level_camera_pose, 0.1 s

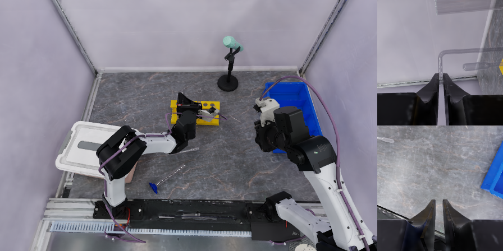R 212 702 349, -28 71 64, 92 0 40, 11. L -56 769 587, 4 5 100, -7 100 -5, 5. Camera 967, -3 87 50, 100 4 0
R553676337472571564592500540011 L486692397504505600493600495005

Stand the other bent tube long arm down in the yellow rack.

L485692396503500600499600500000
